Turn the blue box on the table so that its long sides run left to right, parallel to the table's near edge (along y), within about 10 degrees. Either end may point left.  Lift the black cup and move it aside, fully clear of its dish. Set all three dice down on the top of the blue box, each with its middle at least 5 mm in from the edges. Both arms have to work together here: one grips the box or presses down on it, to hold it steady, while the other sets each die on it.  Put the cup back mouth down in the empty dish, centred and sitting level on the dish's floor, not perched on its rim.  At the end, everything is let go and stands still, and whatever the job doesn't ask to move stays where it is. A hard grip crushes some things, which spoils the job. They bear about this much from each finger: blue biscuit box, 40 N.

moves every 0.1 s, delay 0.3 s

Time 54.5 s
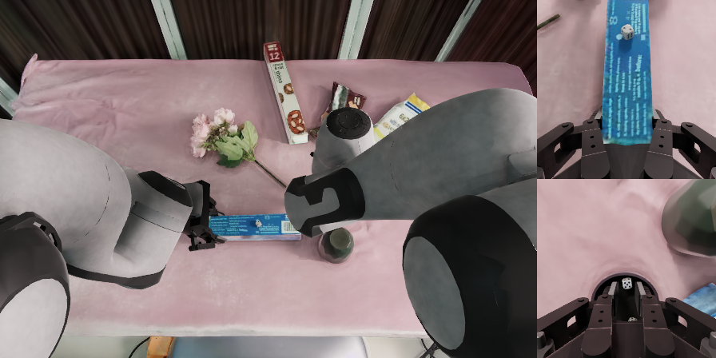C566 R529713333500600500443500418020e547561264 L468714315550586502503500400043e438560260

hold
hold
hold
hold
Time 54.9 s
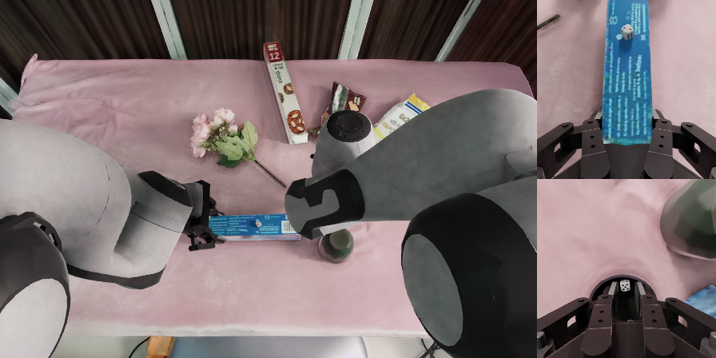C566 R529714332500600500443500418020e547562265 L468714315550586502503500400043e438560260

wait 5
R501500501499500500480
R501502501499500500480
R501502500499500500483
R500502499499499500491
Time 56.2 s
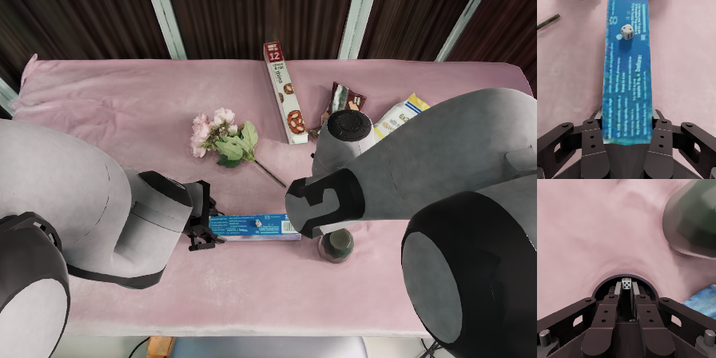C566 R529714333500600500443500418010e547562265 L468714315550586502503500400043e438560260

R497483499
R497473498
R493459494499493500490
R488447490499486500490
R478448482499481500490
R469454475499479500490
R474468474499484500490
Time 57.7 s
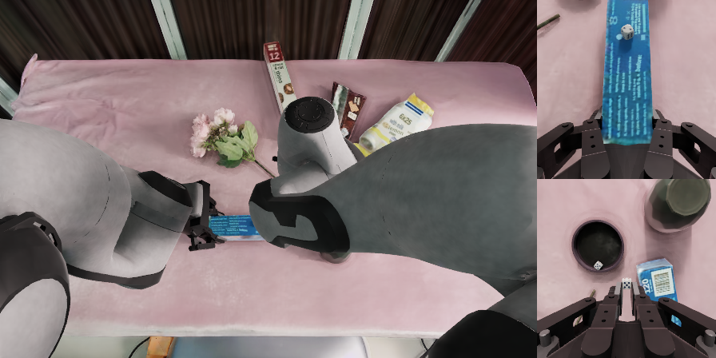C566 R511696326500600501481501402010e545554249 L468714315550586502503500400043e438560260

R478500475498487500490
R483506479499491500490
R489510483499495500490
R493513487
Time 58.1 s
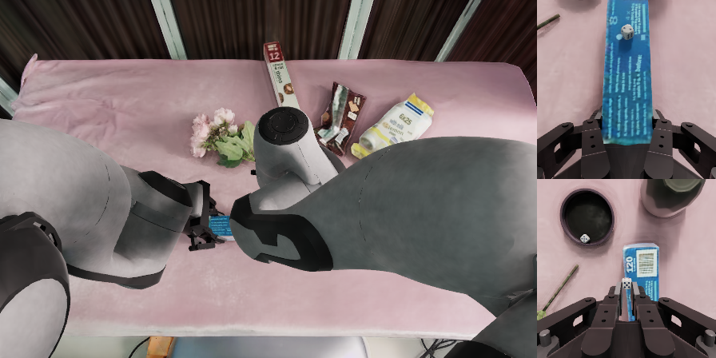C566 R502696321500600501496501400010e543554248 L468714315550586502503500400043e438560260

R496512491
R497513494
R498512495
R498512496
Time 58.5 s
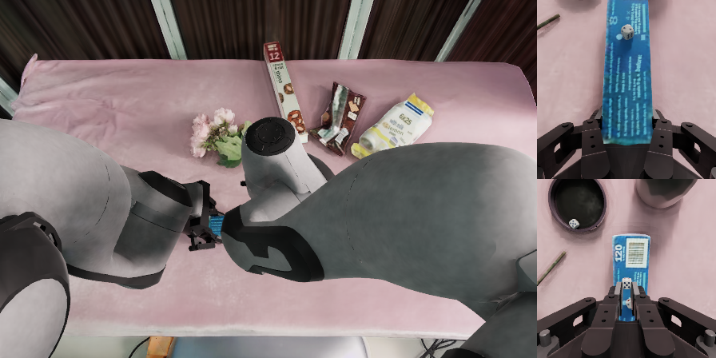C566 R498698318500600499502499400010e542554248 L468714315550586502503500400043e438560260

R499510496
R499510496
R499510497
R498507497
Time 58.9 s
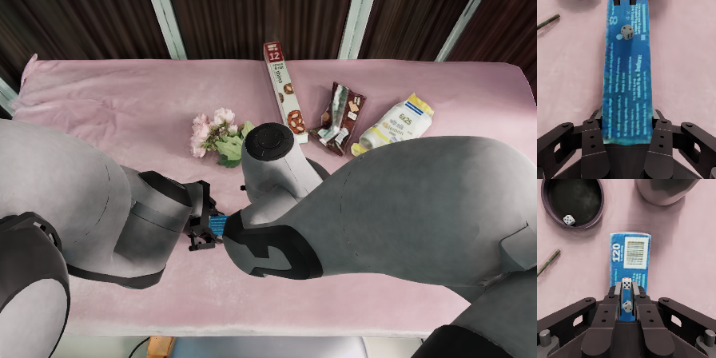C566 R498701317500600499504499400010e542555251 L468714315550586502503500400043e438560260

R498505497
R498502497
R498501497
R498500497
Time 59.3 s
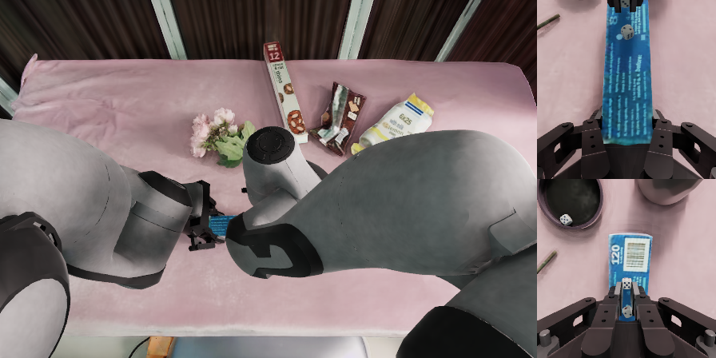C566 R498703317500600499505499400010e541556253 L468714315550586502503500400043e438560260

R498501497
R499501497
R501501498
R501500498
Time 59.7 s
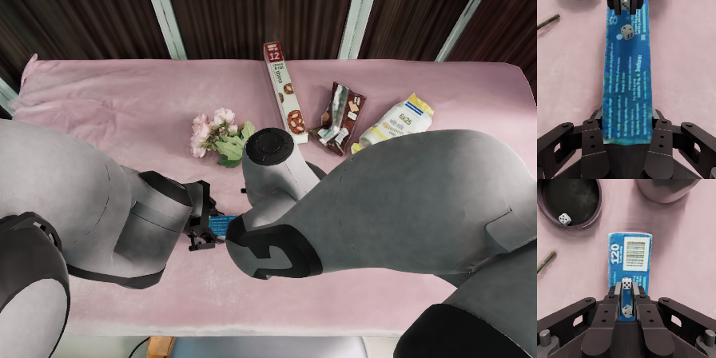C566 R497704317500600499503499400010e541556253 L468714315550586502503500400043e438560260

hold
hold
hold
hold
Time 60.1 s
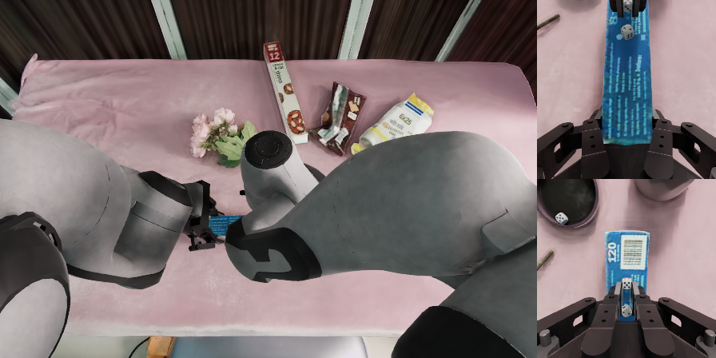C566 R497704316500600499502499400010e541556253 L468714315550586502503500400043e438560260

R501499500500500500523
R501498500500500500523
R501498500500500500523
R501498500500500500514
R501487501500500500506
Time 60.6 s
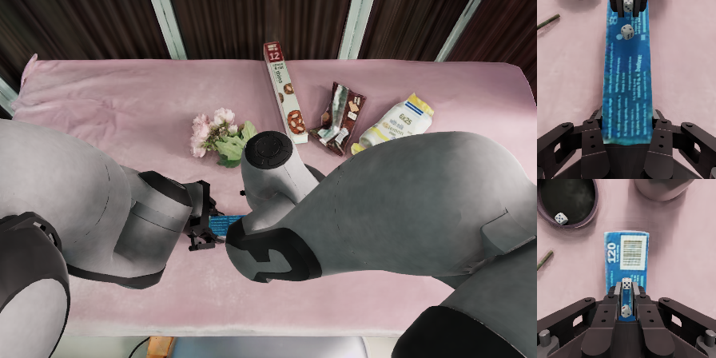C566 R497704316500600499502499400014e541556253 L468714315550586502503500400043e438560260

R501476501
R512471510500504500487
R523470516499508500487
R526476517498508500490
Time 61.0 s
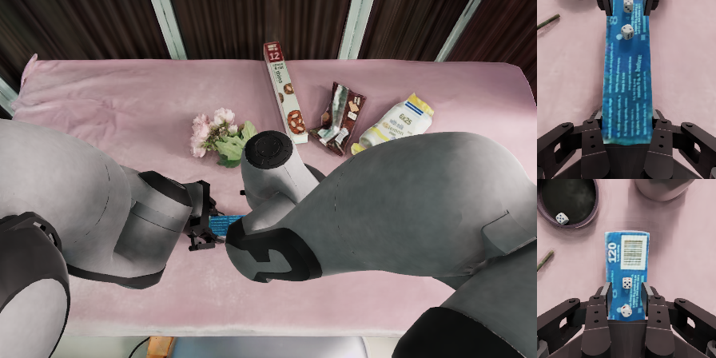C566 R497703316500600500502500400033e541556252 L468714315550586502503500400043e438560260

R531488521497509500500
R532499524497509500500
R533507527496510500500
R533515529496510500500
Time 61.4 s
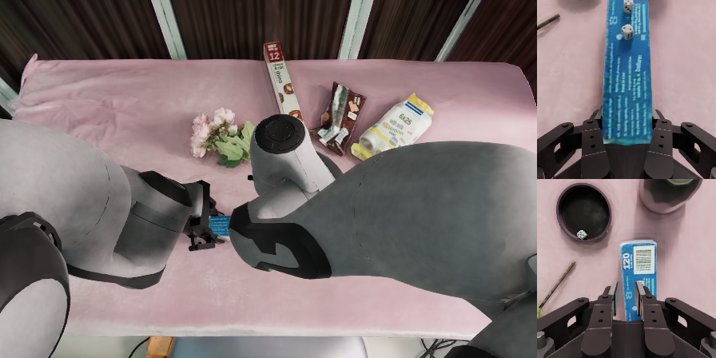C566 R502696321500600503494503400020e543554248 L468714315550586502503500400043e438560260

R530520530496510500500
R526522529496509500500
R517519523497507500500
R510521518497505500500
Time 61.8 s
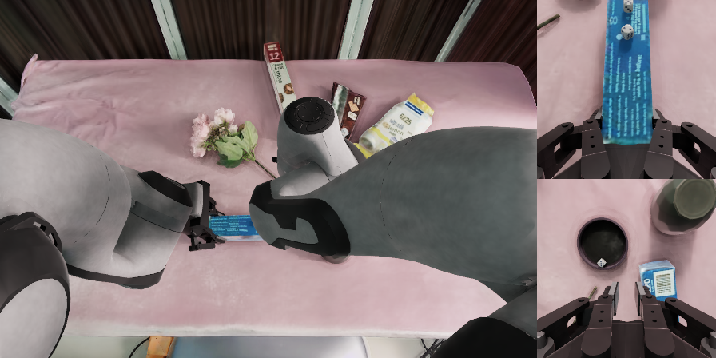C566 R513696329500600503483503402020e545554249 L468714315550586502503500400043e438560260

R505522514498504500500
R503523512499504501500
R502522512499504501500
R502519511499503500500
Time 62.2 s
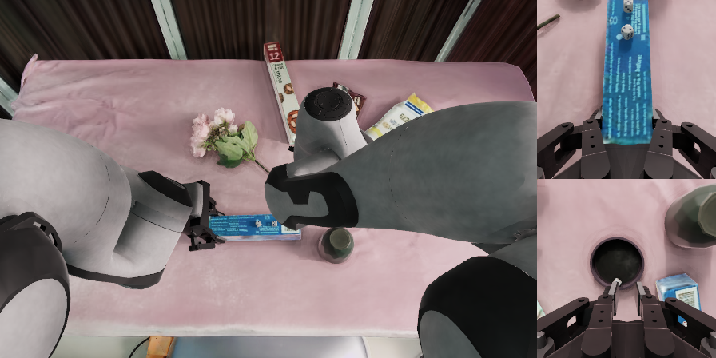C566 R520701334501600500476501403020e546557256 L468714315550586502503500400043e438560260

R501516510
R499515509
R498515507
R498515507
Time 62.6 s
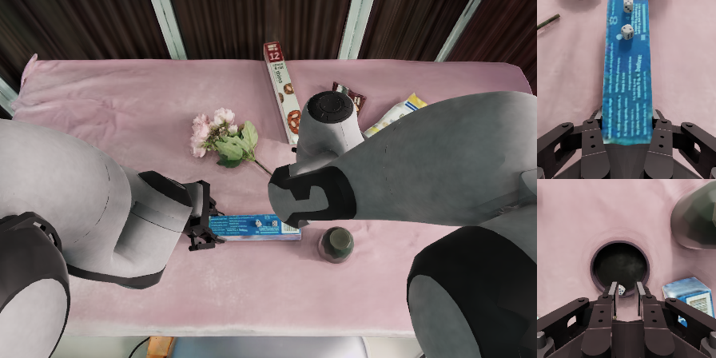C566 R521705335500600500473500404020e546559260 L468714315550586502503500400043e438560260

R498515506
R498512507
R498510507
R497507507
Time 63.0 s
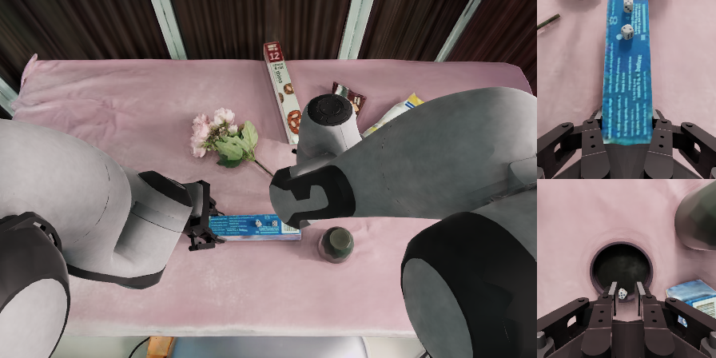C566 R521708335501600500472500404020e546560262 L468714315550586502503500400043e438560260

R497506506
R497505506
R497505506
R498505505
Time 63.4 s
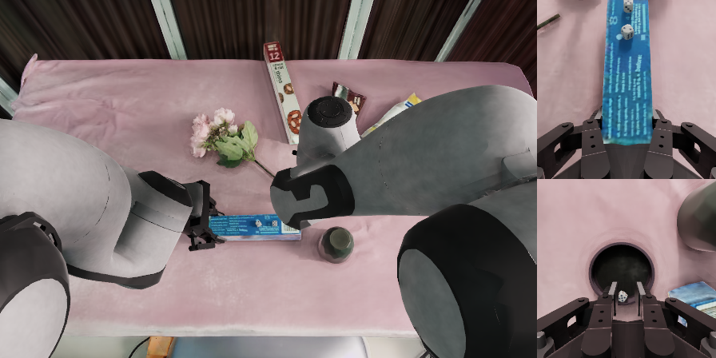C566 R521710335500600500472500404020e546561264 L468714315550586502503500400043e438560260

R498504504
R499503502
hold
hold
hold
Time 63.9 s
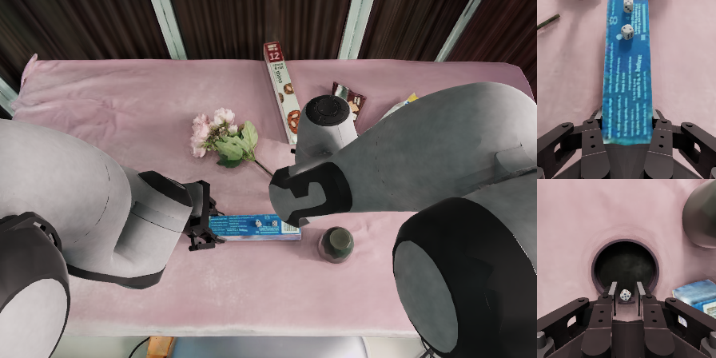C566 R521711337500600499472500404020e546562265 L468714315550586502503500400043e438560260

R501498499
R501498499
R501498499
R501498499
R501498499
R501498499
R501498499
R500500499
R500503499
R500505499
R500507499
R500509499
R500511499
R498510499
